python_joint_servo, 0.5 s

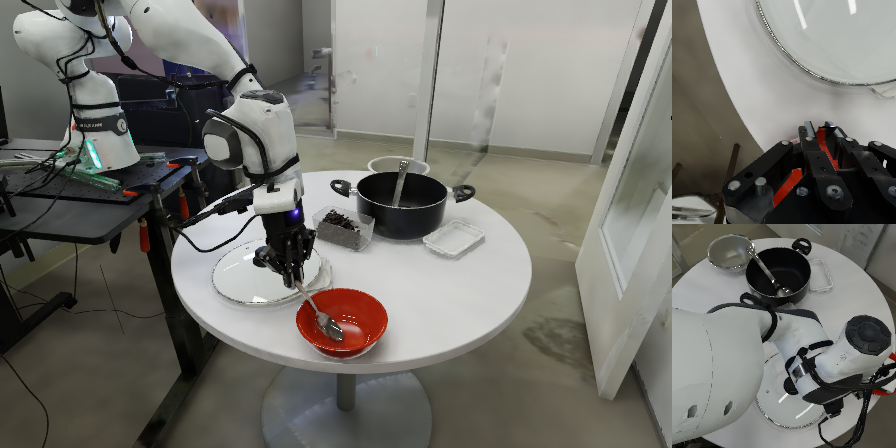R joints -33 57 3 -84 -7 150 5, 645 -373 84, 13 -9 -99, 51 86 -1, 14. Camera 838 -971 549, -16 86 -48, 98 19 0
arm.servo_j([-0.571, 0.995, 0.051, -1.466, -0.119, 2.624, 0.095])
arm.gripper.move(0.014)

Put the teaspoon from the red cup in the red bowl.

arm.servo_j([-0.574, 1.063, 0.061, -1.379, -0.120, 2.625, 0.077])
arm.gripper.move(0.000)
